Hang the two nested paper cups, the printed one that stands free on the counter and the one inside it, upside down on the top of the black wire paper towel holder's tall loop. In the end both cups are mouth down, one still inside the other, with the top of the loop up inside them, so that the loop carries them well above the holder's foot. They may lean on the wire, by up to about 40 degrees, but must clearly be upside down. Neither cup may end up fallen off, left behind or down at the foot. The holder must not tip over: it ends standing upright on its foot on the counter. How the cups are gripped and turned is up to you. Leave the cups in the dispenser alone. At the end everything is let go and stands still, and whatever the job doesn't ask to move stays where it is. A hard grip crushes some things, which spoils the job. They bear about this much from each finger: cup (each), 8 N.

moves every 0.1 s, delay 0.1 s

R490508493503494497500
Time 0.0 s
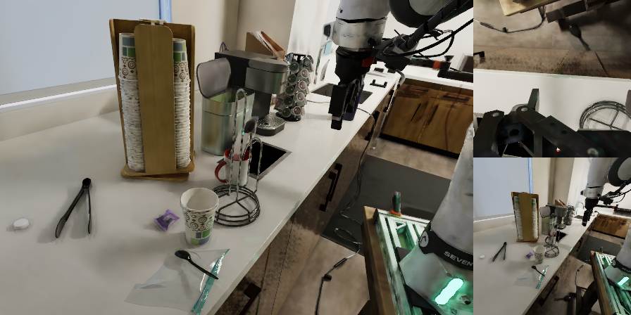C528 R568555399515598513447519418089e664475337

R480515486507487493500
R479515486507487493500
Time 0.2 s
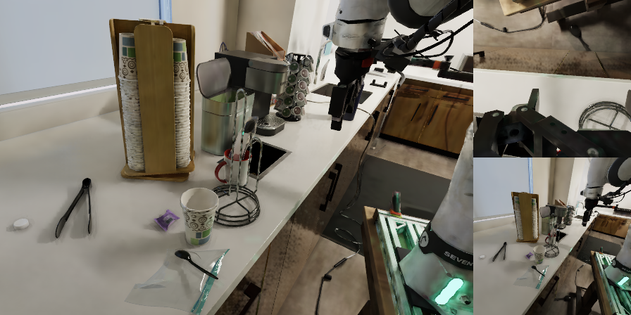C528 R568555399516598513447519417089e664475337

R474519485509484492500
R471521485510483491500
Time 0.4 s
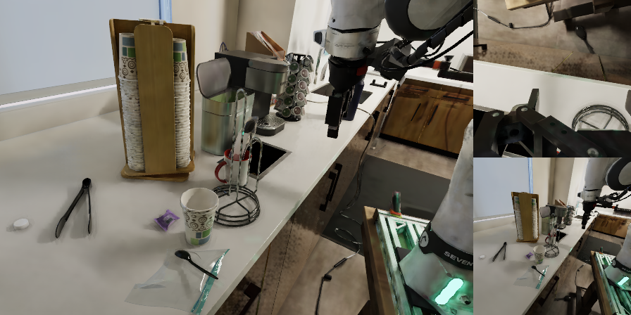C528 R564558395519596519457525414089e661473338

R477516490508487493500
R475518488509486492500
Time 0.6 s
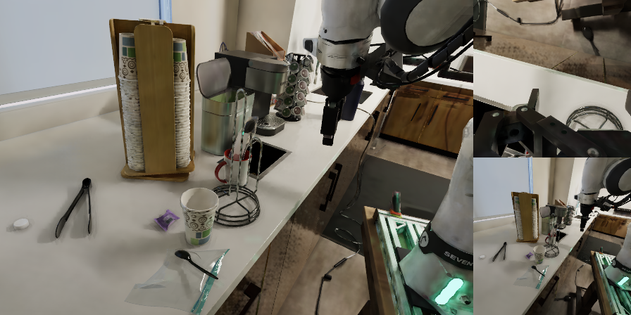C528 R560561393521595525465531411089e658471340

R472518488510484491500
R467520485511481490500
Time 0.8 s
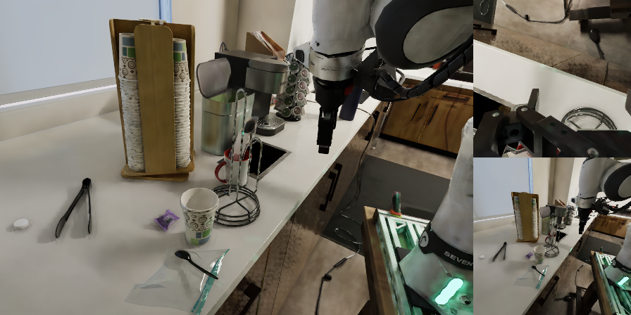C528 R557564391523593530473536410089e654469341

R464522482512479489500
R462522482512479489500
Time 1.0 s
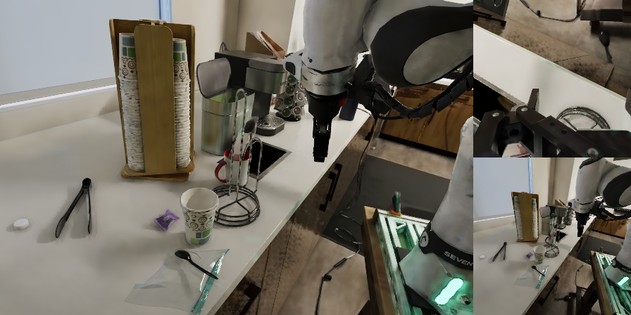C528 R554567388524589538485542410089e649468342

R462522482512479489500
R462522483512479489500
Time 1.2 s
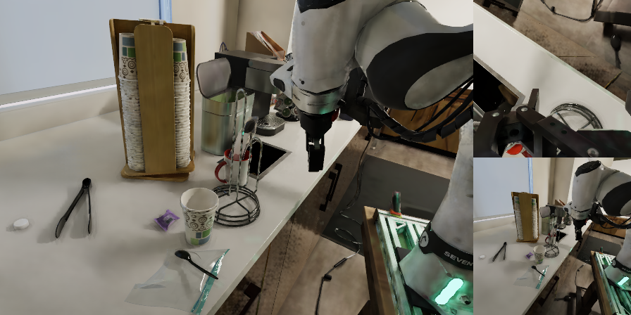C528 R549571385524585546498548412089e643466343

R462522483511479489500
R463522483511479489500
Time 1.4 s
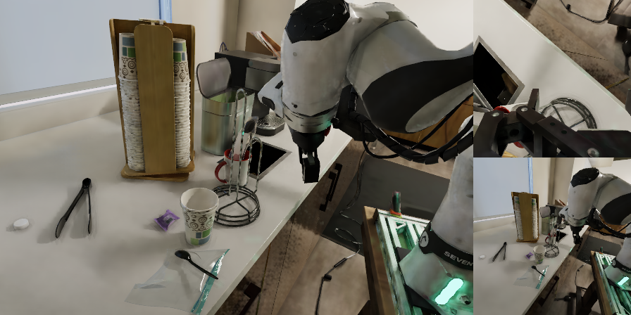C528 R545574383524581554511553416089e636464345

R463522483511479489500
R464522484511479489500
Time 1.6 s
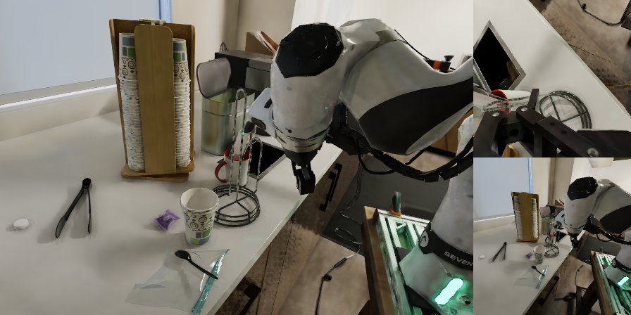C528 R541577380521576562524557422089e629464346

R466522484511479489500
R468521485512479489500
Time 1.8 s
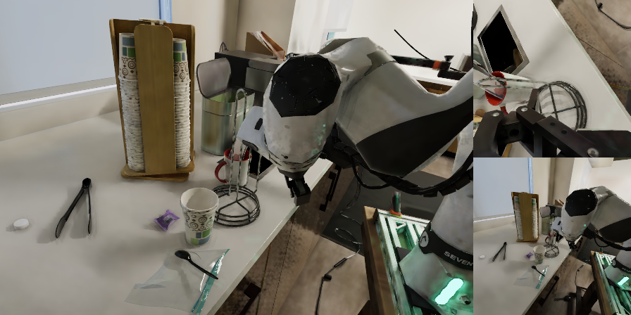C528 R536581378517571568537559428089e621464347

R469519486512480488500
R471518486513480488500
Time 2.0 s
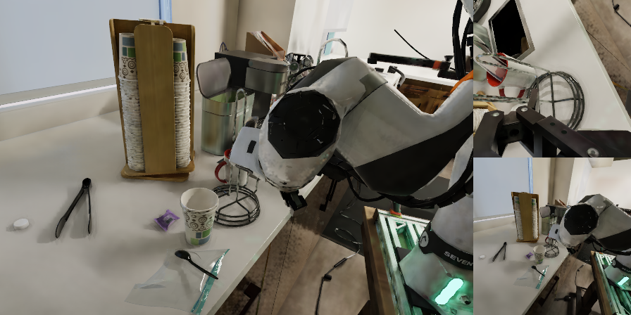C528 R532585376513566574548561437089e614464349

R471518487513480489500
R472518487513480489500
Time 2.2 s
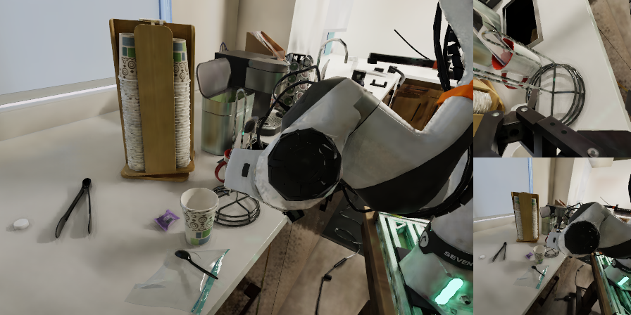C528 R528588374508561579559561447089e607466350

R473518488513480489500
R474517488512480489500
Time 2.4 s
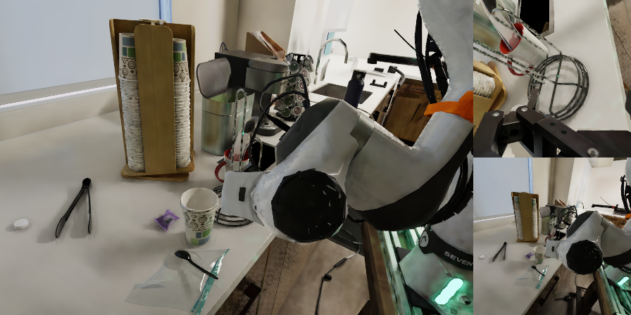C528 R525591372502556583568560458089e601467351

R474516489512480489500
R475515490513479488500
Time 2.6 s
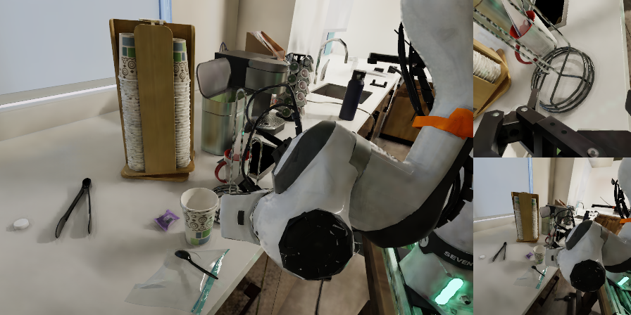C528 R523593371497552585573559467089e596469351

R475514491513478488500
R477514492513478488500
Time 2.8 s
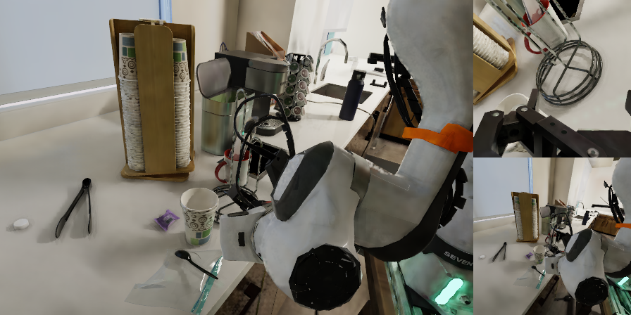C528 R519597369488546588581556482089e590472351

R478514493513478488500
R479513494513478488500
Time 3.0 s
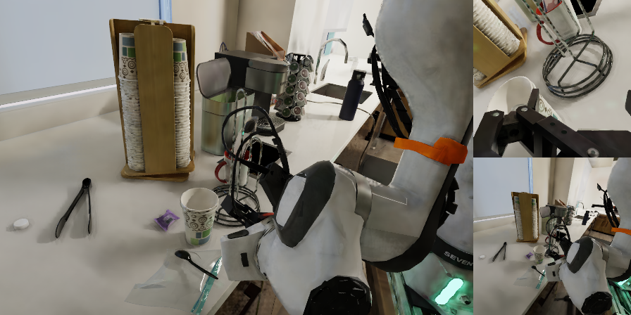C528 R517599368482543589585553492089e586474351

R480513496514478487500
R483512497514478488500
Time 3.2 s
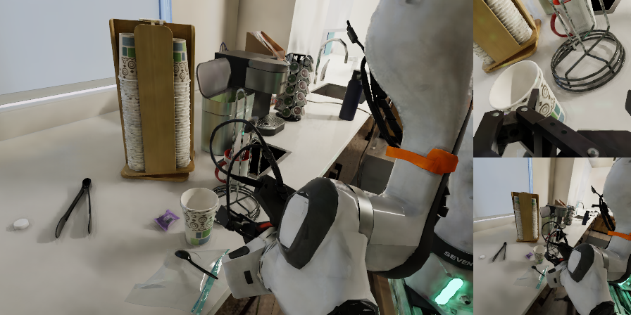C528 R513602367472538588588546508089e582476351

R484512498514478488500
R486511499514478488500
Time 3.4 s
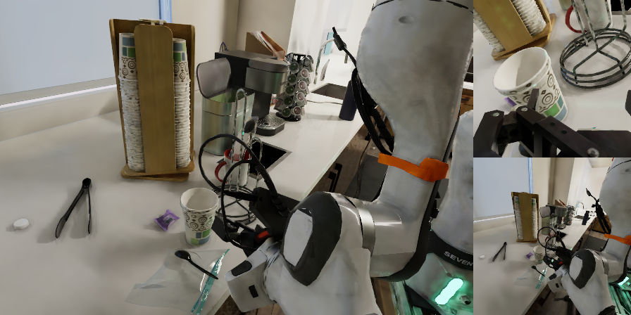C528 R510605366464535587589540521089e579478351

R486510499514478488500
R487510500514478488500
